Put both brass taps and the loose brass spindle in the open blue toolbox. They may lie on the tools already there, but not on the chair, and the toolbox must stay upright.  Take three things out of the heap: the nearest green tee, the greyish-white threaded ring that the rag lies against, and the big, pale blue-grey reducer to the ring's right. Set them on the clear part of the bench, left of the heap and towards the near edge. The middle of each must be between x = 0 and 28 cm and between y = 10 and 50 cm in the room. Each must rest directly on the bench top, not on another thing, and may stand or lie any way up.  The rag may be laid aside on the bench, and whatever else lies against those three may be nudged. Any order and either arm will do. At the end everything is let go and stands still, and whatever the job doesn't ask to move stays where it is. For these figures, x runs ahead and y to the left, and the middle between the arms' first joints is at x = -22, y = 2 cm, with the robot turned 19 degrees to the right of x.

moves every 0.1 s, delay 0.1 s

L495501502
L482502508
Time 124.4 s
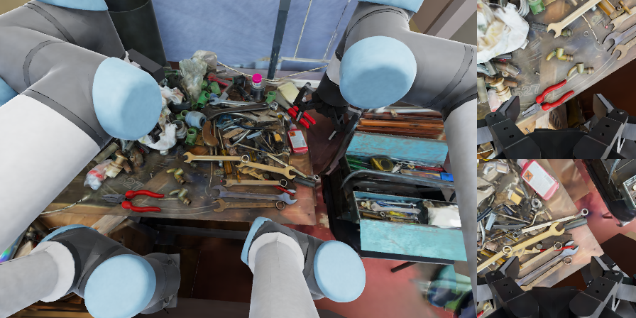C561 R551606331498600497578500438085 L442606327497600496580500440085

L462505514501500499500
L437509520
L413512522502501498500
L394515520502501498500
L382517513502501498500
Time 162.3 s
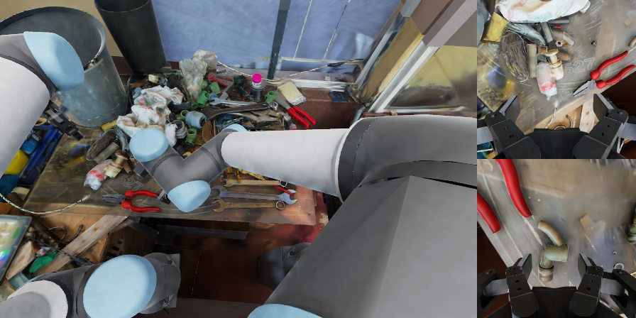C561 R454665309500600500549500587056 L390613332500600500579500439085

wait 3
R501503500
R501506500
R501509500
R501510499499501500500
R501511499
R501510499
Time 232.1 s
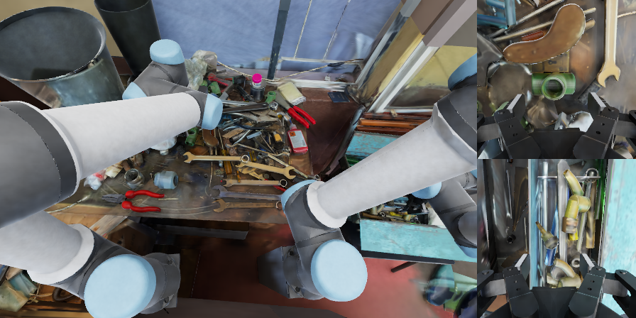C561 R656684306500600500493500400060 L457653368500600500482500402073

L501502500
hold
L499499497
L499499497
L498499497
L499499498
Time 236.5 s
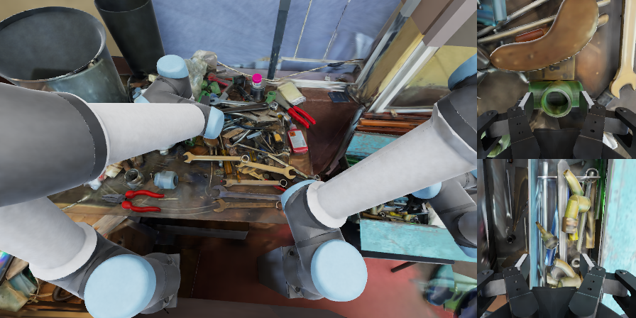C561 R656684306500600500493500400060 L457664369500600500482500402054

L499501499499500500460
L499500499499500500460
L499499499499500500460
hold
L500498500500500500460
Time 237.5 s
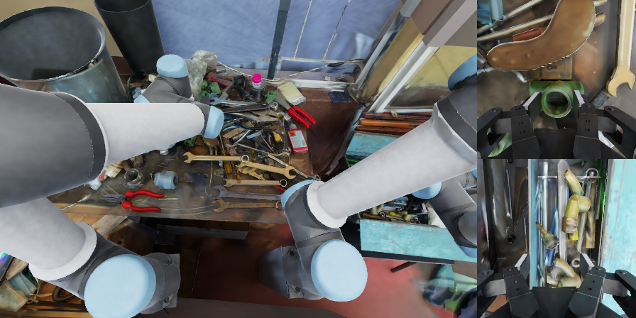C561 R656684306500600500493500400060 L457663368500600499482499402038

L502474496
L504474494
L506475491
L507475490
L507475489
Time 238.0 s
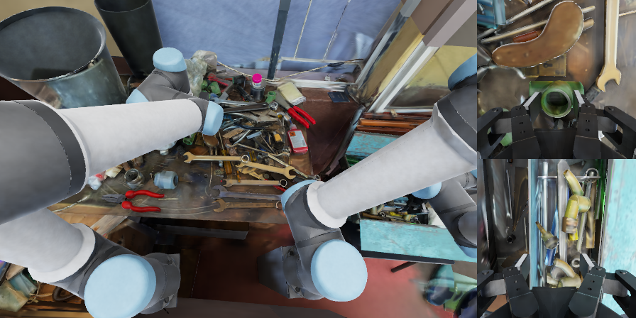C561 R656684306500600500493500400060 L457657366500600499482499402037

L507476488
L507476487
L506479489
L505483492
L503488495
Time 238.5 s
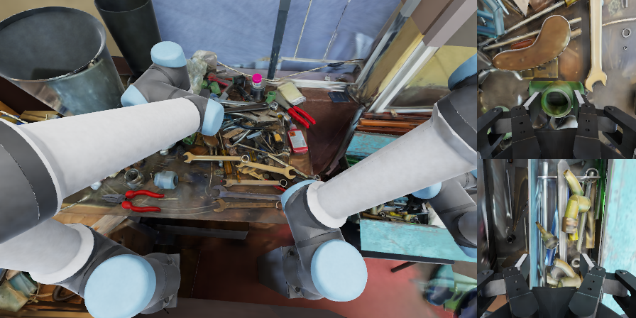C561 R656684306500600500493500400060 L459651362500600499482499402037

L502492497
L502494499
L501496499
L501496500
L501498500
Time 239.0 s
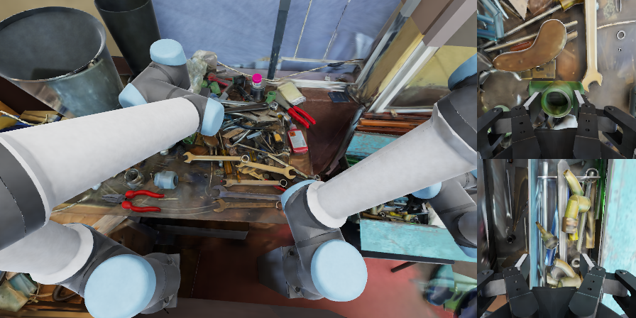C561 R656684306500600500493500400060 L459649361500600500482500402037

hold
hold
L498500499500502500490
L493501497500505500490
L486501493500510500490
L477501487500515500490
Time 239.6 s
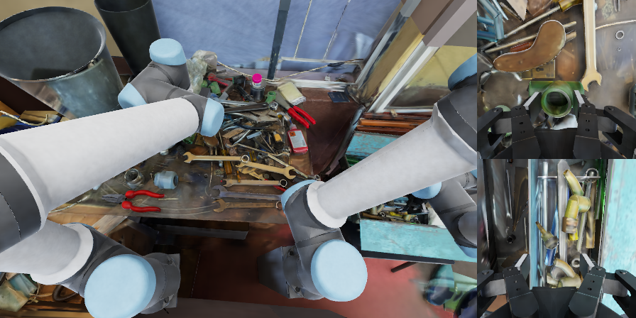C561 R656684306500600500493500400060 L459648361500600500480500402037

L468502482500521500490
L460503476500526500490
L455504472500530500490
L451504468500533500490
L450505465500535500490
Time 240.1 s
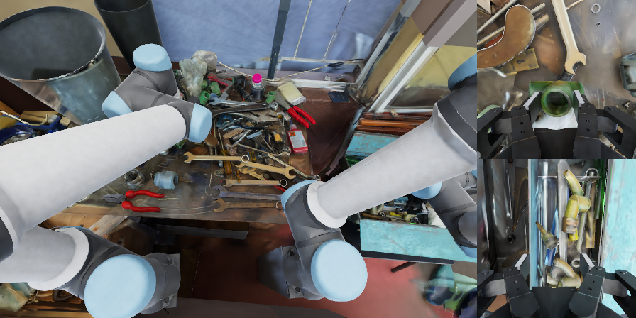C561 R656684306500600500493500400060 L450649355500600500459500409037

L451506463500535500490
L454507463500535500490
L458507464500532500490
L463506468500529500490
L470506473500524500490
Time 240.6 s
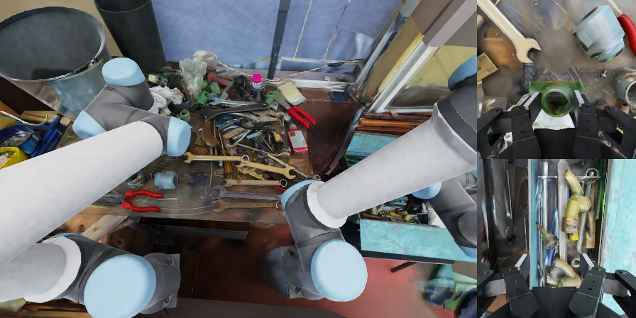C561 R656684306500600500493500400060 L435650343500600500427500431037

L478504480500518500490
L485503487500511500490
L491502492500506500490
L495501496500503500490
L497501498
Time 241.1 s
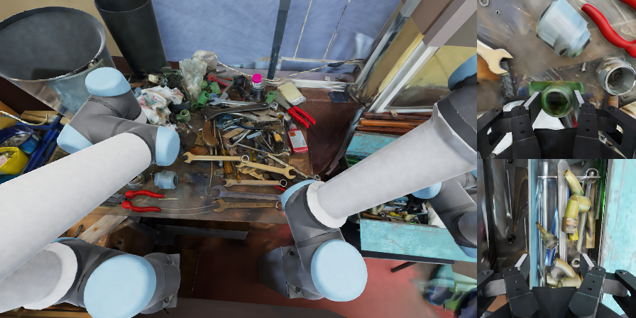C561 R656684306500600500493500400060 L430651339500600500418500443037

L498501499
hold
hold
hold
L499506501
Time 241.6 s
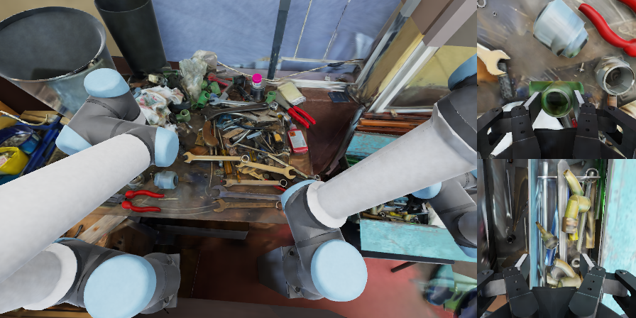C561 R656684306500600500493500400060 L429651338500600500417500444037

L500512501
L500516500
L500520500
L500523500
L501523500
L501521500
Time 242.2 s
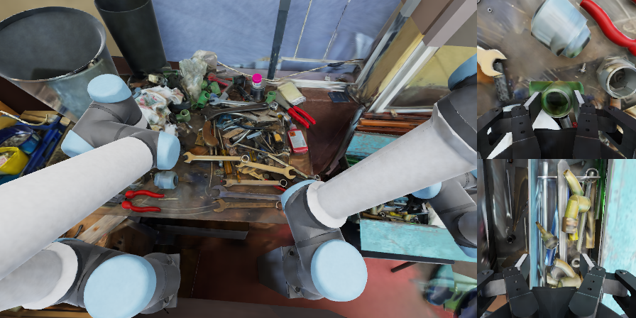C561 R656684306500600500493500400060 L429656338500600501418500443037

L501519500
L501515499
L501512499
L501509499
L501506500
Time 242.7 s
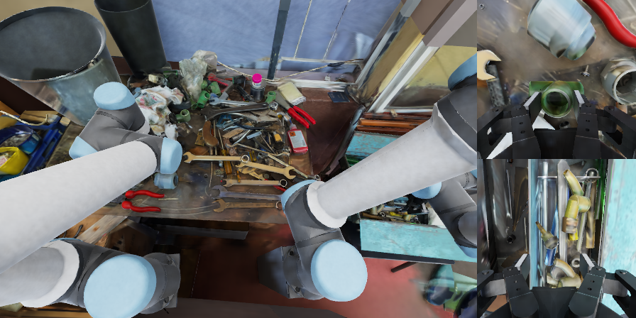C561 R656684306500600500493500400060 L429661338500600501418500443037

L501504500499500500514
L501502500499500500513
L501501500499500500513
L501499500499500500513
L501493500499500500513
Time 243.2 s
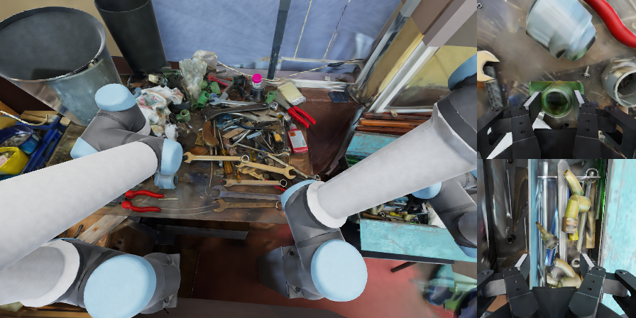C561 R656684306500600500493500400060 L429662338500600500418500443044

L501487500
L501481500
L501477501
L501481501
L501480501501500500509
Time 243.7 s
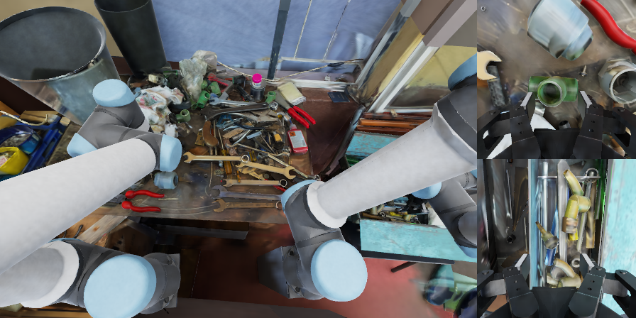C561 R656684306500600500493500400060 L429658338500600499418499443050

L501479501501500499509
L501477501501500499509
L501480501501500500509
L501484501
L501489501
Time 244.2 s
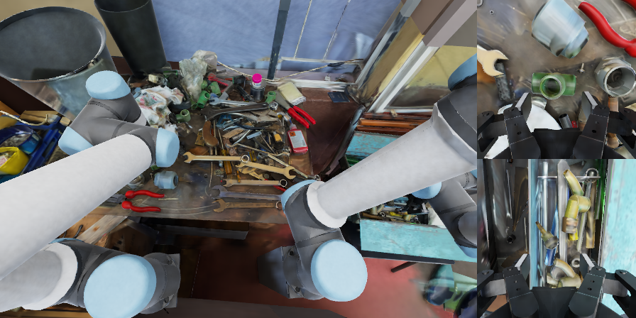C561 R656684306500600500493500400060 L429653338500600500418500443059

L501493501
L501496501
L501497501
L501498501
hold
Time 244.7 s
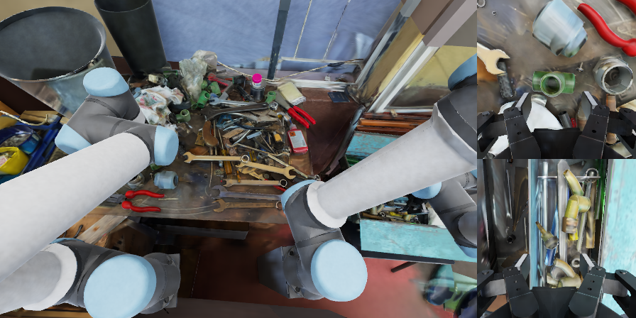C561 R656684306500600500493500400060 L429651338500600500418500443059

hold
hold
hold
hold
hold
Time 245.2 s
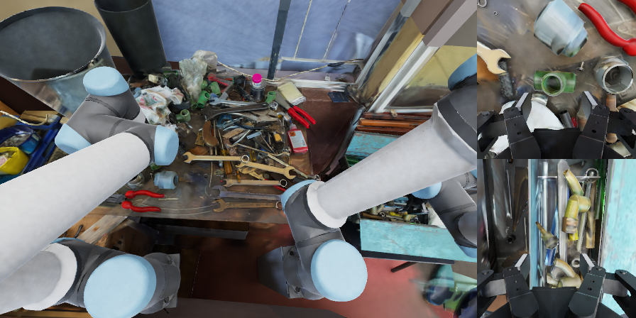C561 R656684306500600500493500400060 L429651339500600500418500443059

hold
hold
hold
hold
hold
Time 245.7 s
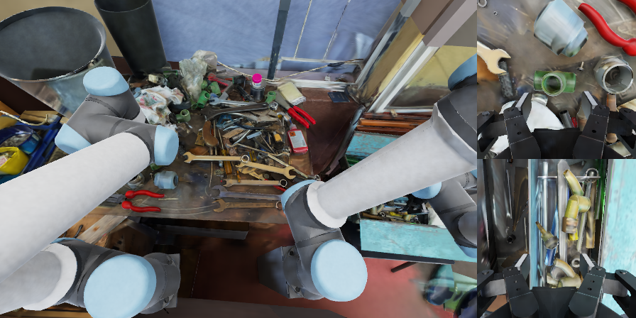C561 R656684306500600500493500400060 L429651339500600500418500443059

hold
hold
hold
hold
hold
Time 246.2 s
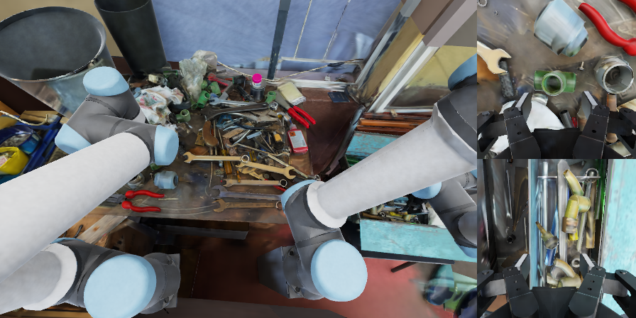C561 R656684306500600500493500400060 L429651339500600500418500443059

done
